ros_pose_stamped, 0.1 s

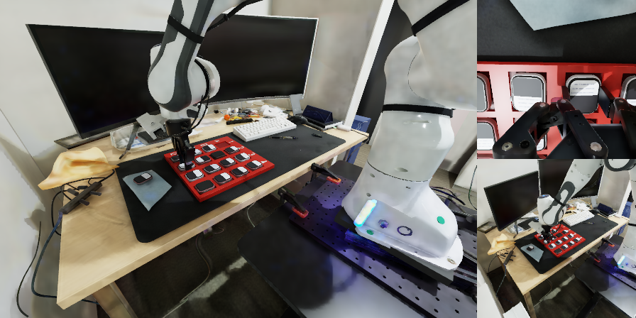R 504 232 26, 0 0 -100, 99 -12 0, 41. Camera -3 475 368, 61 -60 -52, -70 -72 1
pose: {position: {x: 0.5042, y: 0.2319, z: 0.0258}, orientation: {x: -0.748, y: -0.664, z: -0.001, w: 0.001}}
gripper: {position: 0.0409}

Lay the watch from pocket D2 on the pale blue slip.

pose: {position: {x: 0.5031, y: 0.2397, z: 0.0421}, orientation: {x: -0.737, y: -0.676, z: -0.001, w: 0.001}}
gripper: {position: 0.0284}
